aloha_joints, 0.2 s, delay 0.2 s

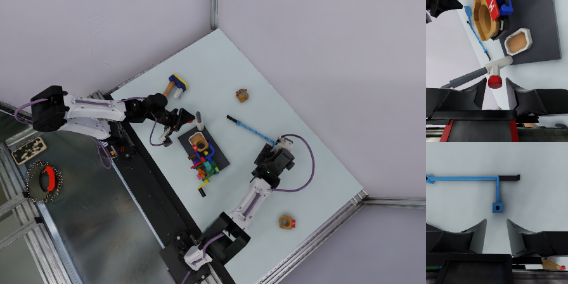R joints 11 121 90 -22 -9 -9, 500 -181 62, 55 27 -79, 41 -91 -3, 50. L joints -18 73 28 5 24 103, 321 162 102, 54 -61 -58, -47 35 -81, 47. Camera 217 -169 955, 15 21 -97, 81 -59 0
[-0.316, 1.276, 0.491, 0.084, 0.421, 1.792, 0.56, 0.186, 2.119, 1.571, -0.380, -0.163, -0.151, 0.60]

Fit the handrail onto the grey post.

[-0.314, 1.282, 0.531, 0.060, 0.427, 1.517, 0.56, 0.186, 2.119, 1.571, -0.380, -0.163, -0.151, 0.61]
